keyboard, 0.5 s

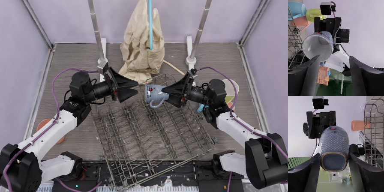R 69 716 417, -93 2 36, 1 100 -3, 53. L -50 674 420, 90 7 43, 7 -100 3, 57. Camera 977, -2 87 49, 100 2 0

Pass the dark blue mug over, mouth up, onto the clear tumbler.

R> x41 L> r2 i1 x1
